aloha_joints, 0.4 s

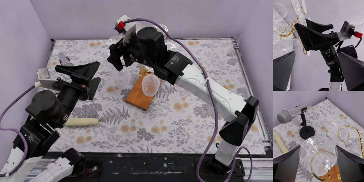R joints 50 102 108 -21 -3 2, 336 115 372, 58 78 -24, 80 -61 -2, 69. L joints -35 36 58 -23 -17 -81, 214 170 417, 95 -32 0, -5 -15 99, 89. Camera -169 26 934, 52 2 -86, 0 -100 -3
[-0.616, 0.621, 1.018, -0.403, -0.290, -1.415, 0.99, 0.876, 1.774, 1.890, -0.362, -0.050, 0.030, 0.76]

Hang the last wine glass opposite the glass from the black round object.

[-0.616, 0.621, 1.018, -0.403, -0.290, -1.415, 0.99, 0.878, 1.662, 1.761, -0.317, -0.047, 0.036, 0.61]
